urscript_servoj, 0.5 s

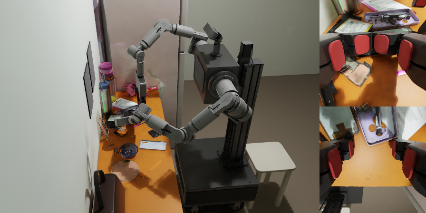R joints 16 92 121 57 -42 60 28, 444 -245 28, 1 -12 -99, 12 -99 12, 106. L joints -132 -96 142 -61 -61 47 41, 576 -119 18, 19 -79 -58, -98 -21 -3, 1. Camera 493 1561 1273, -8 -82 -56, -99 10 0
servoj([0.2850, 1.5971, 2.1063, 0.9928, -0.7294, 1.0538, 0.4856]) # right
rq_move(0) # right
servoj([-2.2969, -1.6679, 2.4843, -1.0616, -1.0685, 0.8127, 0.7186]) # left
rq_move(252) # left

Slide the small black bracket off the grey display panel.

servoj([0.2840, 1.6010, 2.1043, 0.9966, -0.7314, 1.0598, 0.4869]) # right
rq_move(255) # left
